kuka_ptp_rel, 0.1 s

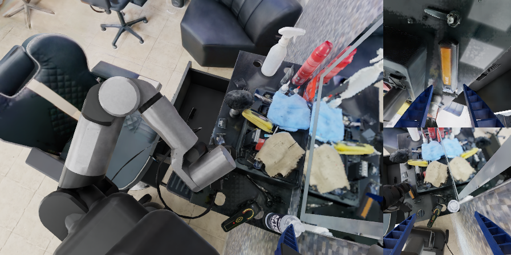R joints -56 -166 6 -115 17 -73 100, 249 -221 570, 59 6 -80, 14 -99 3, 102. L joints -120 44 -96 -119 -103 -73 -54, 383 33 231, 46 5 -88, -56 79 -25, 52. Camera 169 3 985, 27 21 -94, 62 -78 0

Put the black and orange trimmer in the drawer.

L: PTP_REL {A1 0.58, A2 -0.66, A3 -0.49, A4 0.39, A5 -0.84, A6 0.34, A7 -0.16}
L: GRIP(52.4)
